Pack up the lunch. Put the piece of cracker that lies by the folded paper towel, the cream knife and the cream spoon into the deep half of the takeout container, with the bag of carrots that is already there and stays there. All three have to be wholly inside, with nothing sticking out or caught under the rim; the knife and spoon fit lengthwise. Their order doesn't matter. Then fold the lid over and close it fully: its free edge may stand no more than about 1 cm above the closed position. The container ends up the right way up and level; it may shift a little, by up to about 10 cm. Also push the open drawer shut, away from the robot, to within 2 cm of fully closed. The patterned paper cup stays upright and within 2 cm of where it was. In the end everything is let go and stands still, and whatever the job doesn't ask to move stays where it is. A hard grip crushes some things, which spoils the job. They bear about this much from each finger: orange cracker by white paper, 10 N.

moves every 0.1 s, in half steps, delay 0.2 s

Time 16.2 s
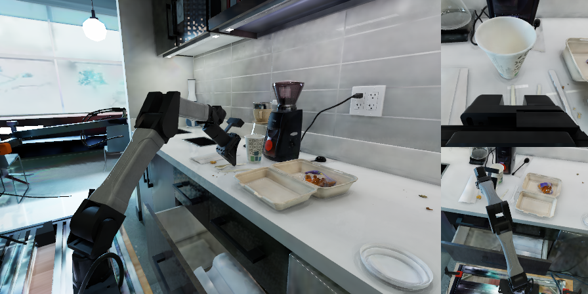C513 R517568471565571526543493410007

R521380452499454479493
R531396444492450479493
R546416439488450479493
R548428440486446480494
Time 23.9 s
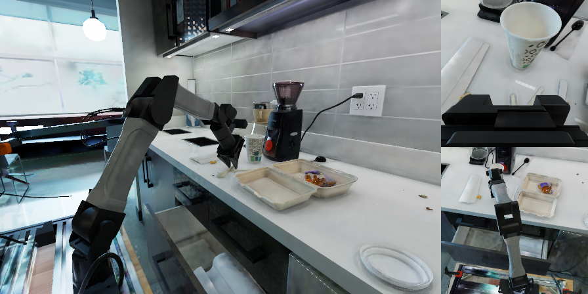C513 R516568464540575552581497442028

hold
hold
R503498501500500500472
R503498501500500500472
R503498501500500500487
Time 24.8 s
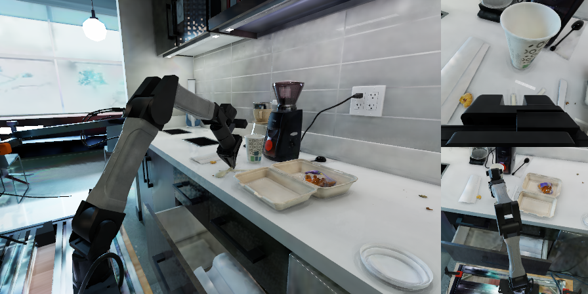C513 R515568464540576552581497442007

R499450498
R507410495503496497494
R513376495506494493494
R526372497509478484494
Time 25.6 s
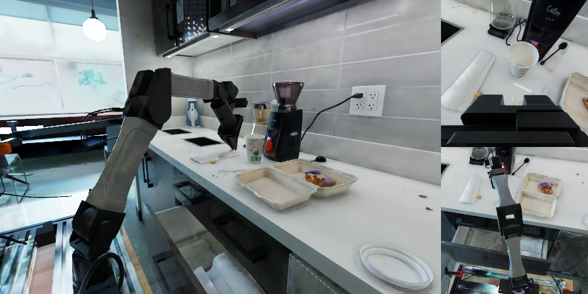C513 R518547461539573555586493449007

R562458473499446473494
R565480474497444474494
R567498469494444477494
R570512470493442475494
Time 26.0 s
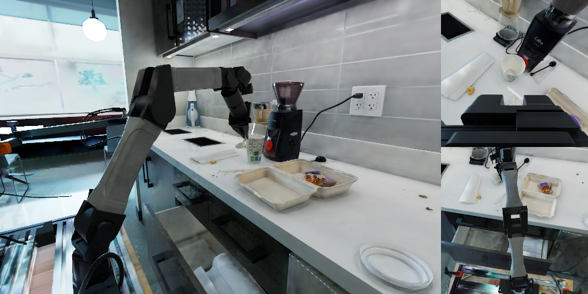C513 R528536455536569563593481467007

R574530475494442477494
R571556474492442477494
R571566474491442480494
R567570473492440479494
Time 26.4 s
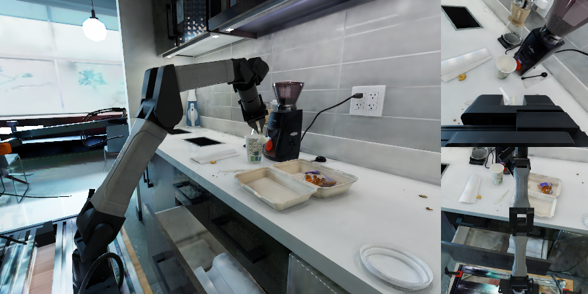C513 R540530447531565570594467489007

R568568475496440476494
R561572474497440475494
R558576472497442475494
R551582475499450479494
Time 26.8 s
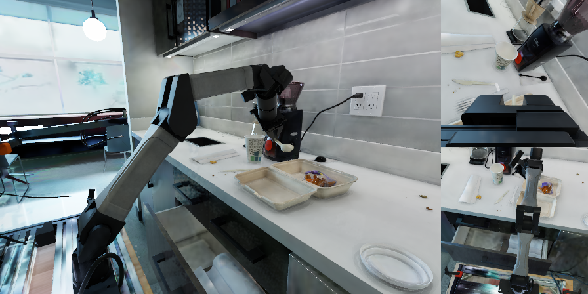C513 R550536439520565573590458513007

R544584482500460483494
R533582486500468489494
R523586492501476496494
R518594496499484503494
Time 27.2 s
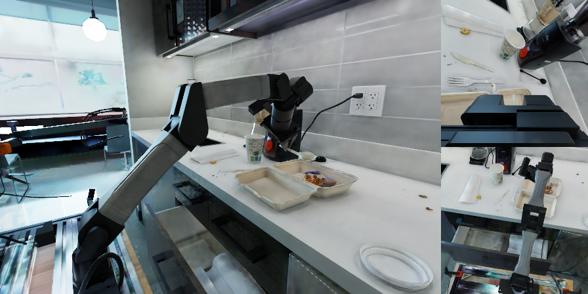C513 R558542433513564576580448531007

R511598494497490510494
R511588494497492510494
R509580495497494510494
R509580495498496511494
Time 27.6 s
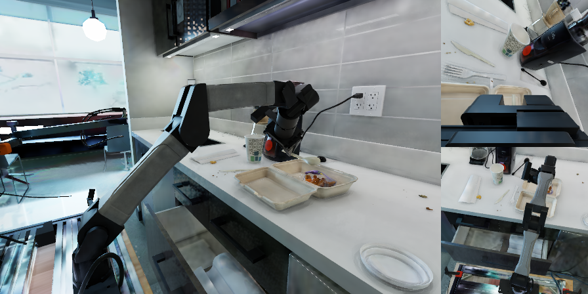C513 R560546432511563577575444535007

R507584495498496511494
R505586496498496511494
R504588494496496512494
R502576495498498511494
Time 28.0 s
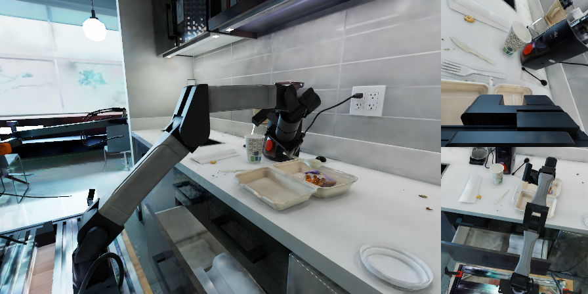C513 R561549432510563577574444536007

R505566496500498511494
R500566494498498511494
R501558496498498511494
R501558496498498511494
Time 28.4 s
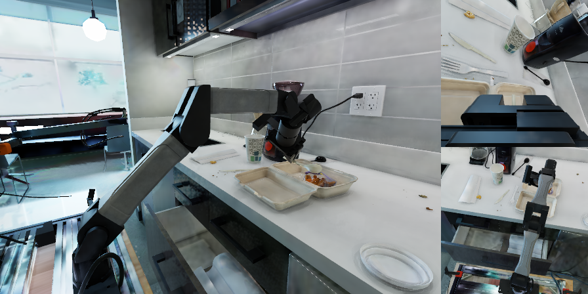C513 R561552432510563577574444536007

R501554496498498511494
R501552496497498510494
R501544496498498507494
R499524498
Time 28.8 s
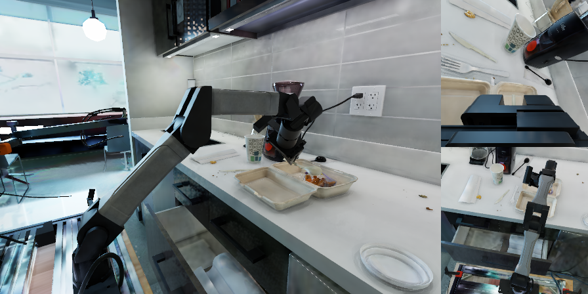C513 R561555432508563577576446537007

R501504502
R501494504
R501494502
R501494502
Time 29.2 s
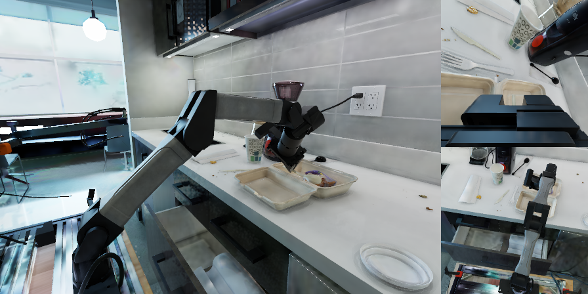C513 R561560431505564576577449538007

R498496501
R498496501
R498496501
R500496500
R500496500
R500496500
R500496500
R500496500
R500496500
R500496500
R500496500
R500496500
R500496500
R500496500500500500514
R500496500500500500513
R500496500500500500512
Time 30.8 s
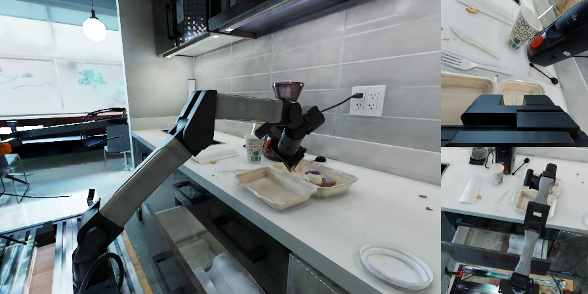C513 R561560431506564577577448538007

R500496500
R500496500
R500496500
R501494502
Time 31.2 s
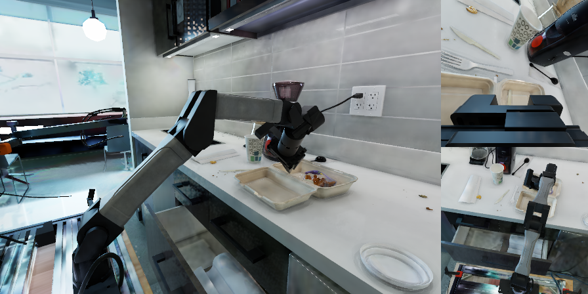C513 R561560431506564577577448538018

R495472504
R490448508
R488432519504512499500
R487434528505524502500
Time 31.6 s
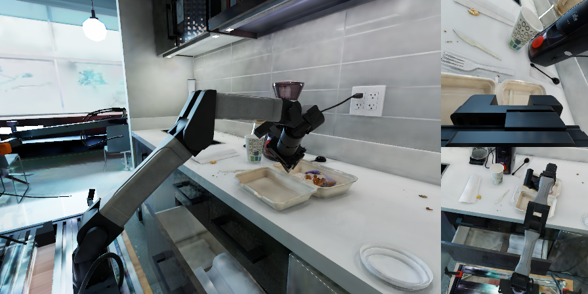C513 R560558431504565576578450538018

R473448531504538511500
R463450528504546518500
R460458523506552521500
R463466516506556523500
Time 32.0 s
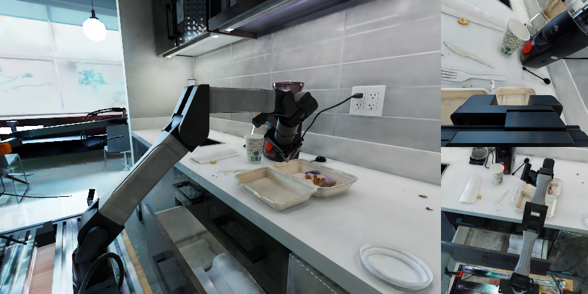C513 R560551434511562577580448531018

R462480512505558526505
R461488510505560526505
R459492511504560524510
R457492509506560523507
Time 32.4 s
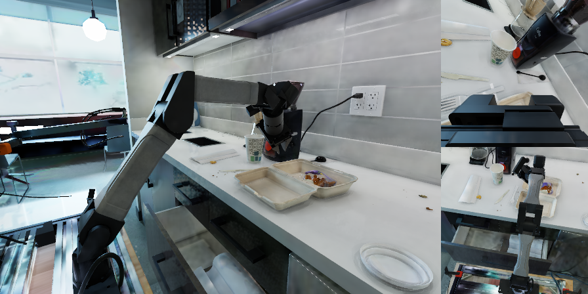C513 R554545440525561575589454507022

R457492505508560521500
R458494501508562521500
R459496498509562518500
R460500500509562518500
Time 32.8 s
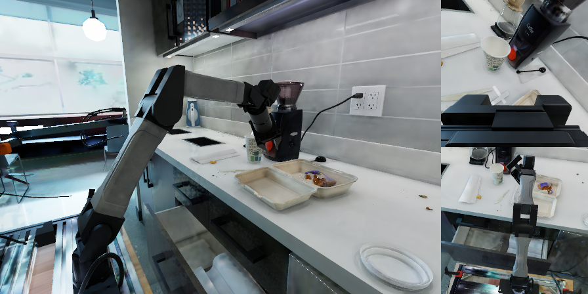C513 R548545444537562569592464483030

R459504498509560518500
R461504497510560516500
R461504497512562515500
R461504499512562515500
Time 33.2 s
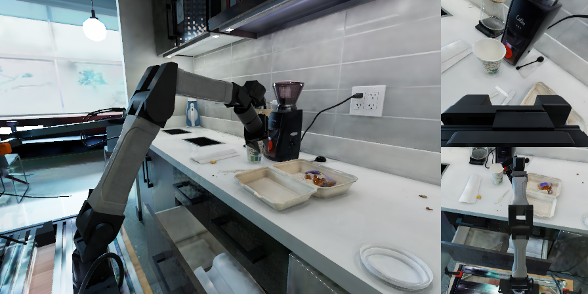C513 R542547446547565560588471462030

R461502499512562515500
R461506499512562515500
R464508500511562513500
R469510507513560512500
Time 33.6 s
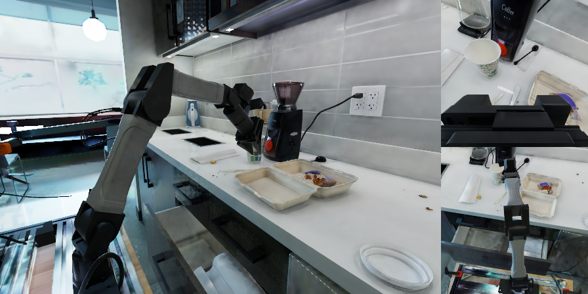C513 R535550448557568546575480437030

R473512512513560512500
R480514520513560512500
R484526527513560512500
R483538530511560513500
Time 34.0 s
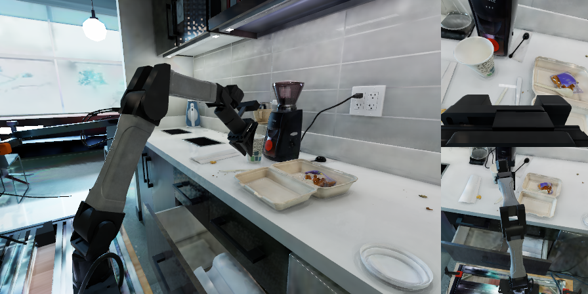C513 R529551448561571534560487421030

R485542533510552509500
R488538536510542505500
R492532535510534503500
R494526525507526502500
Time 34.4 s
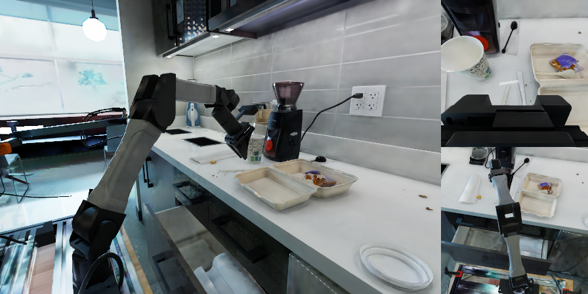C513 R525555452563576519536493407030

R500524523506518498500
R501524521504512499500
R501526521501508497500
R499526522
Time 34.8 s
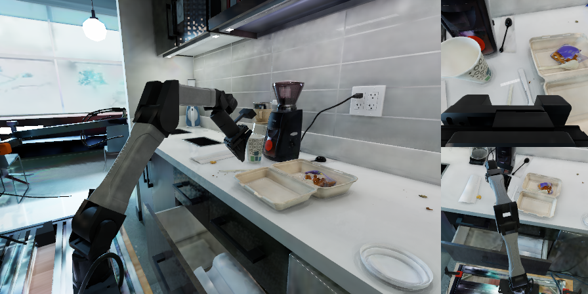C513 R523558455563576514526496404030

R499528522
R499524522
R500520517
R500516513
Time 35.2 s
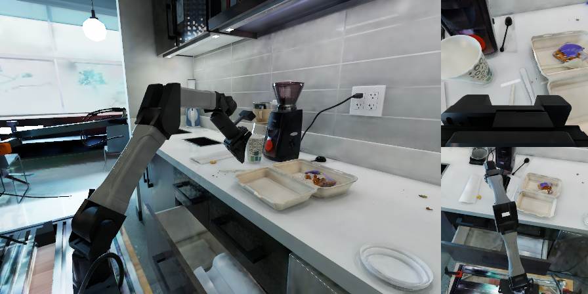C513 R524560457564576514525497403030

R500514511
R500514511
R499516509
R499518509
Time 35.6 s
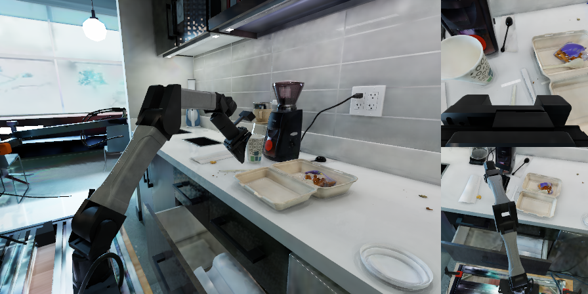C513 R524560457564576514525497403030

R498516507
R499510504
hold
R503494501
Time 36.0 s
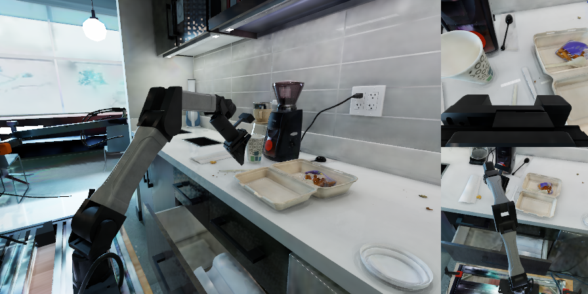C513 R523562458564576512524496403030

R501494502
R501496502
hold
hold
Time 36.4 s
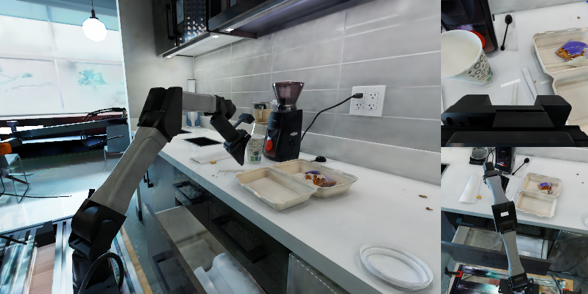C513 R523562458564575512523496403030

R500508500
R499516498
R496520495
R490528484495500504500
R491526486
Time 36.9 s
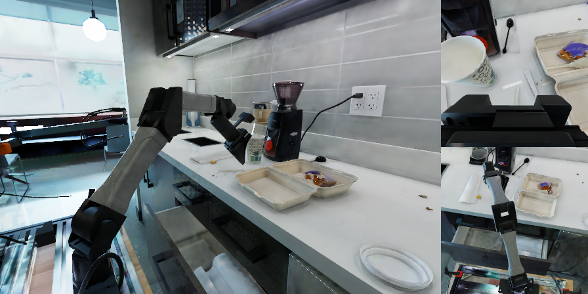C513 R524562460566574514523498403030

R491526486
R493512488
R493510488
R493512488
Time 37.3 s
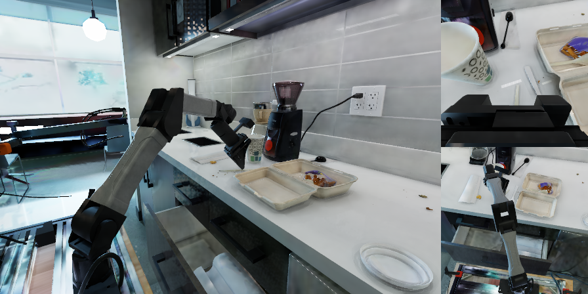C513 R524567460565575513523497403030

R491512486
R491504486
R491504486
R491504486
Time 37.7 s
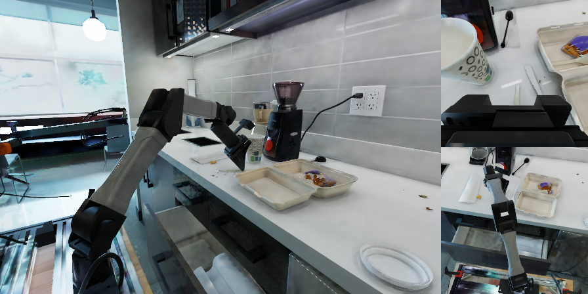C513 R524568460565574513523497403030

R491504486
R491504486
R493504486
R493502488495498504500
R494502489495498504500
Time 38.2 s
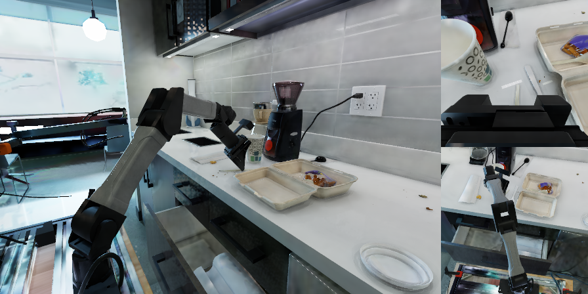C513 R524568460566574514522498403030

R495502491495498504500
R495502491497498503470
R496500495497498503470
R498502494496498501485
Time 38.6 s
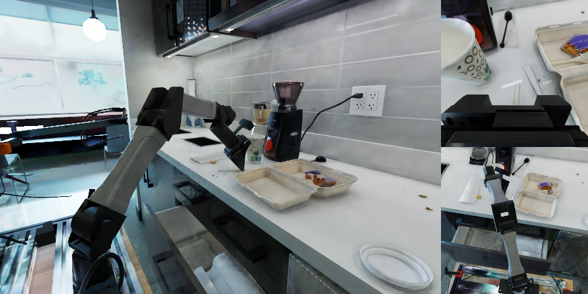C513 R524568459565574513522498403023

R502502499498498501493
R502500499500498500493
R500500500498498501493
R497478497
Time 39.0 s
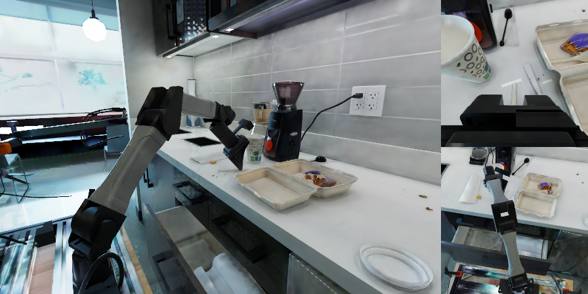C513 R523568459565575513523498403008

R497452497
R504418499503496497493
R518386508512494491493
R529388511512480485493
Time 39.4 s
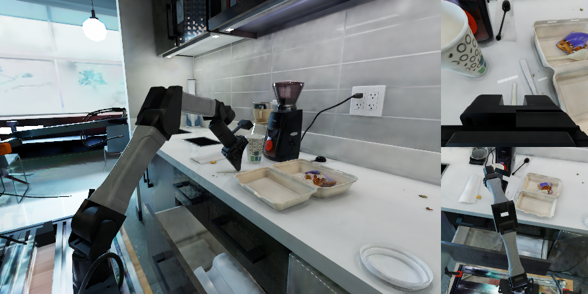C513 R521568455562578508524492403008

R536408504508468482493
R540426492499460481493
R537428480496456482493
R539432477493452481493
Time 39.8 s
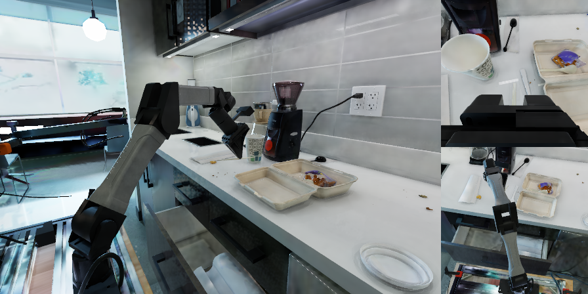C513 R522555455563576514533491406008

R536436476493450481493
R538442476493448481493
R538446476493448481493
R538450476493448481493
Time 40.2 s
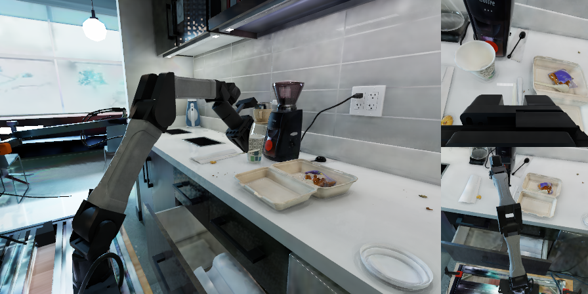C513 R527548451563573525552483416008

R537452474493448481493
R537454474493448481493
R540454475492446479493
R540456477494446479493
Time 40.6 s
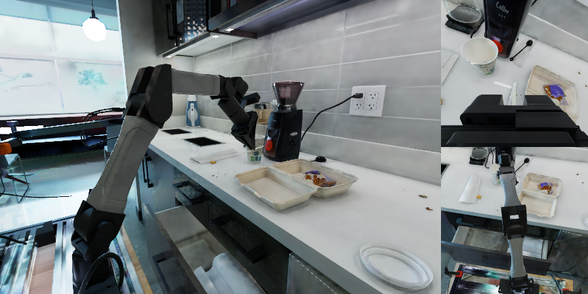C513 R533544446559572536571475434008

R540458477496446478493
R540462477496446478493
R540466477496446478493
R542468476496446478493
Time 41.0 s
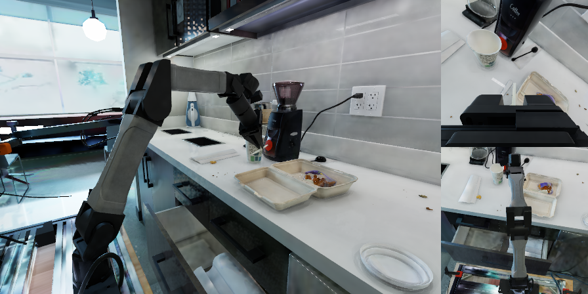C513 R539542439552572546584466459008

R540472477496446476493
R540476477494446477493
R539482477494446479493
R542488480494444479493
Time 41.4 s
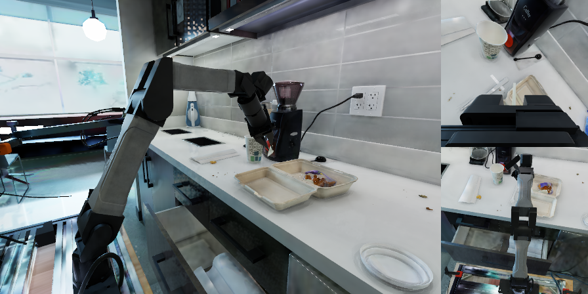C513 R545542434545571554589459480008

R550490486496444476493
R555496493495444474493
R556512496494446477493
R555522499494446477493
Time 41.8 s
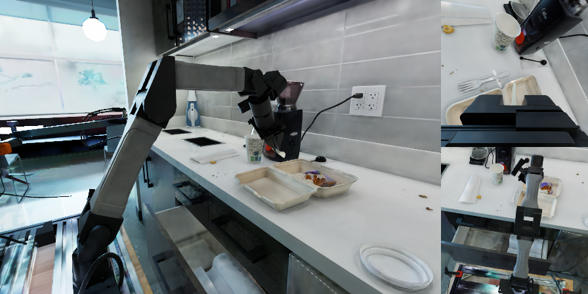C513 R549542427532573561588453510008

R557524498496446476493
R561532497496452476493
R562534501498460477493
R553528504499472481493
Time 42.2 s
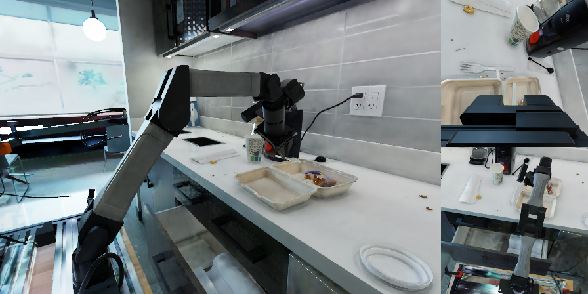C513 R554547423519575563579450535008

R543528508503482486493
R539524509505490490493
R537522508505496492493
R538524505505500492493
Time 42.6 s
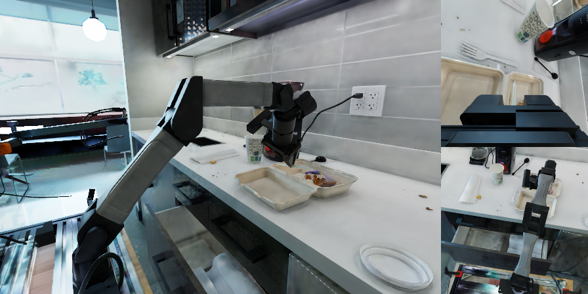C513 R558553423513576564570447548008

R536520504504502494493
R526528501
R523536500
R523538500
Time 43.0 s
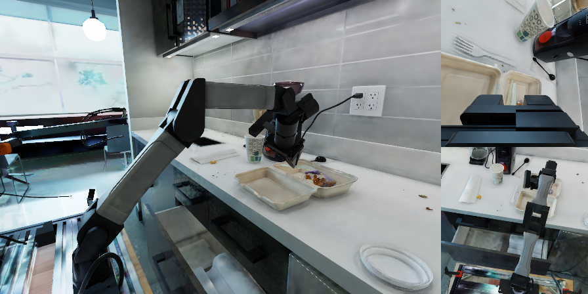C513 R561554424514574566567444549008

R523542500
R520544497
R518538498
R518534498
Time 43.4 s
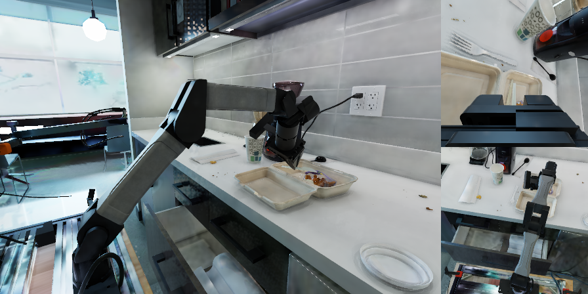C513 R562556424515574566566443549008

R518528498
R518528498
R513526495
R508518497
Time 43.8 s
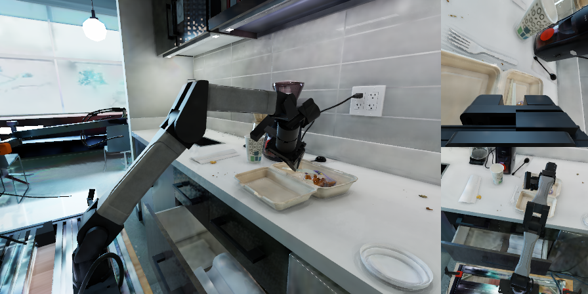C513 R563557424515573566566443548008

R504506501
hold
R501494502
R501494502
